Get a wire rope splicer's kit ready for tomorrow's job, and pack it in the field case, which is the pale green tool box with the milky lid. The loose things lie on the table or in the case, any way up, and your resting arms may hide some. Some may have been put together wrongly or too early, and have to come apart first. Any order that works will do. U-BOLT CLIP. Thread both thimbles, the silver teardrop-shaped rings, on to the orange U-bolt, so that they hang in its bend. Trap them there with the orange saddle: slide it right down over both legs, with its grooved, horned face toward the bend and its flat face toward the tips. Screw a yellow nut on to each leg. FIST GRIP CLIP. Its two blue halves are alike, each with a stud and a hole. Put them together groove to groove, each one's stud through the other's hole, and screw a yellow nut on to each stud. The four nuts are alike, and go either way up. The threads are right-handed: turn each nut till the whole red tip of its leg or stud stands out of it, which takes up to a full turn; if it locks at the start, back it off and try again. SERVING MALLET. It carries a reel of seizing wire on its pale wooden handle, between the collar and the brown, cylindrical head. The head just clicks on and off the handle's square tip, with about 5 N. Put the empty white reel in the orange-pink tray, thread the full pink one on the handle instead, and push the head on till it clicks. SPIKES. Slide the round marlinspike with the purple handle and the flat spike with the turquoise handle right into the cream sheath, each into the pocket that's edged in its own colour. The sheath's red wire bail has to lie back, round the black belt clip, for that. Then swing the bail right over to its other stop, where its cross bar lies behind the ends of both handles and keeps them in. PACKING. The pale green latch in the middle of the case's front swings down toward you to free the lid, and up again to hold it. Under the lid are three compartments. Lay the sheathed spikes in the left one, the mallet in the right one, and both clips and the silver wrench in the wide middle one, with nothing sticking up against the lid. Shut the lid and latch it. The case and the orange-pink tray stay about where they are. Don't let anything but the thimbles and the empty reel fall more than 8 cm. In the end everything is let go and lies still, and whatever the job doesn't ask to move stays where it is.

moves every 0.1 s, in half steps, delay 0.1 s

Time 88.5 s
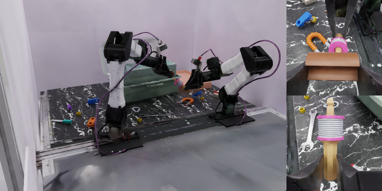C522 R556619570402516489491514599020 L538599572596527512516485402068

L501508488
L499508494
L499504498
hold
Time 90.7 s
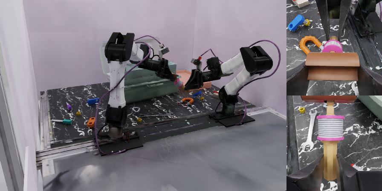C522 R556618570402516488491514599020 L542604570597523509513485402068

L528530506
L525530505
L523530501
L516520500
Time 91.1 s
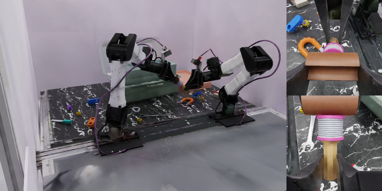C522 R556619570402517489491515598020 L544606570597523510514485402068

L516516500499498503490
L515514499
L515514499
L517514498
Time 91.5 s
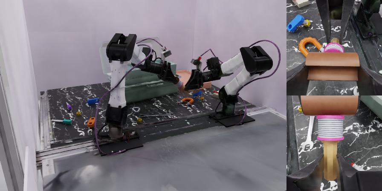C522 R556619570402517489492515599020 L545607571597522511514484402068

L517514498
L515514499
L515514499
L517514498
L517514498
L515514499
L515514499
L517514498
L515514499
L515514499
L505504502501498502490
L497496506
L490490507503496501490
L486484508504496500490
L484482508504496500504
L483480507504496498500
L480478506504496498514
L480478506504496498514
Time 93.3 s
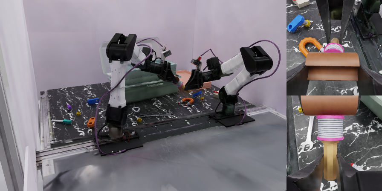C522 R556619570402517489492514599020 L544606571597522511514485402069

L491488500502498499512
R502504499 L502498495498502501500
R503506501 L471486493500500500500
R503508501495502496490 L438474494
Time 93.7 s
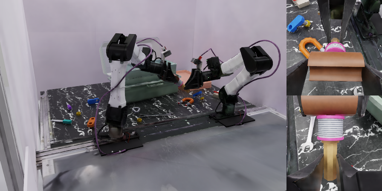C522 R556618570402515488490512599020 L545606571597522511514485402081

R503508501495502496490 L416470495501492502500
R503506501 L402464495503486501500
R501504502 L393470491501468502500
R501504502 L386484486496452505500
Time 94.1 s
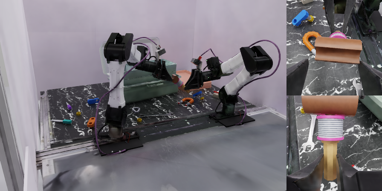C522 R556618569402516487490515598020 L534603571596522516520484403081

R500504504 L367504471486428508500
R500502504 L352512468481406510500
R499492514500508496490 L338526455477392512500
R497484524498514492490 L327536447473384512500
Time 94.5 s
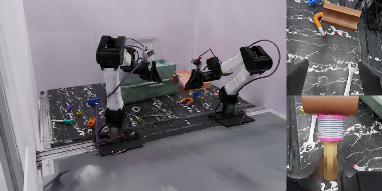C522 R556619570402517488490516598020 L515605561585528545551478417081

R494466544494526485490 L322546443468382512500
R493454556489534479490 L320556437464380513500
R488440575483546468490 L319558433464380513500
R487436591478554462490 L319564424461380512500
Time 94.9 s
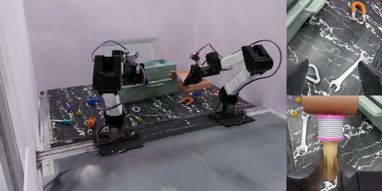C522 R554610578403524500504515599020 L492606552550534580587477456081

R486434605477562458490 L317562420463380511500
R489438615477568456490 L318562418464380510500
R491442620479574452490 L319554415469382510500
R493442624481578451490 L320544412472382511500
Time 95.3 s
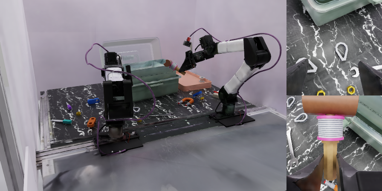C522 R550596594412542521531518593020 L469609543501543590597478509081

R494450630484582449490 L319542411472382511500
R496460633486584448490 L321540410472382511500
R493472633488582452490 L331532413476388510500
R490476630492578455490 L340526415479394511500
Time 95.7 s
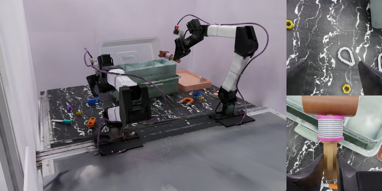C522 R544586614435563543563512577020 L445614533455552573579485560081

R487484620495572460490 L358520421482406512500
R483488613497564465490 L368514427485414515500
R490514584497552472490 L385508437487424514500
R500538559494540476490 L395504443489432513500
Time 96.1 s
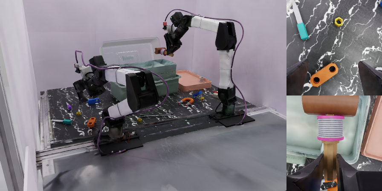C522 R537584632460574555582501558020 L427619525431558544550494586081

R512542527492528481490 L420502452490446512500
R514530513496520488490 L441494461493460513500
R507506510503514496490 L460484471499472514500
R505490509507510501490 L469478476500478513500
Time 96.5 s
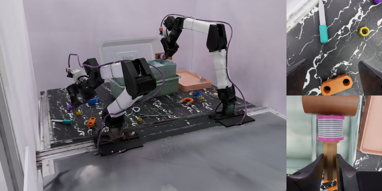C522 R538592634472581552586497551020 L420623521425560529535499594081

R503488510510510502490 L473480476499482512500
R501488511510508502490 L478484475498484510500
R501488511508508502490 L479484477498484510500
R501488511508508502490 L481486476498484508500
